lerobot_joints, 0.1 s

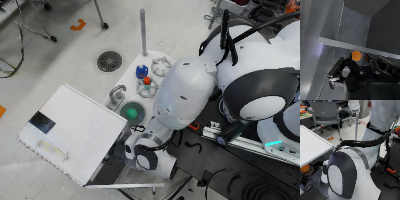R joints 27 58 17 -108 -151 116 147, 575 419 236, 92 21 -32, -29 94 -20, 53. Camera 296 435 1062, 22 -33 -92, -83 -56 0
{"j1.pos": 26.9, "j2.pos": 58.4, "j3.pos": 16.6, "j4.pos": -107.9, "j5.pos": -150.8, "j6.pos": 116.0, "j7.pos": 146.6, "grip.pos": 61}

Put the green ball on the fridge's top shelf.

{"j1.pos": 24.7, "j2.pos": 48.6, "j3.pos": 18.9, "j4.pos": -118.4, "j5.pos": -149.7, "j6.pos": 125.6, "j7.pos": 145.3, "grip.pos": 60}
